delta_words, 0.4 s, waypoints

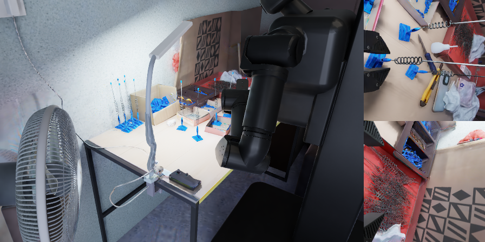R 354 476 1518, -79 58 20, 24 1 97, 108. L 289 575 1130, 19 64 75, 98 -5 -21, 26. Camera 626, 0 47 88, 100 -1 0

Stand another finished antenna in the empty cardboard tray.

L right 2 down 5 away 13 tipaway 0 close 1
